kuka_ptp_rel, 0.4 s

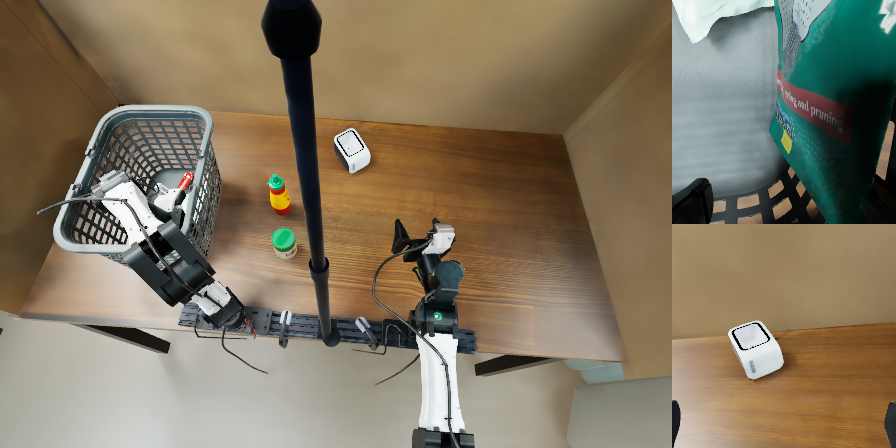R joints 1 2 1 0 -13 11, 244 -212 196, 97 23 -2, 22 -96 -18, 102. L joints 49 83 67 -77 14 44, 178 396 147, 15 -20 -97, 5 -98 21, 63. Camera -194 -28 988, 47 3 -88, 9 -100 2

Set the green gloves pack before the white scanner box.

L: PTP_REL {A1 -3.70, A2 4.77, A3 5.53, A4 0.08, A5 -1.97, A6 -3.68}
L: GRIP(47.0)
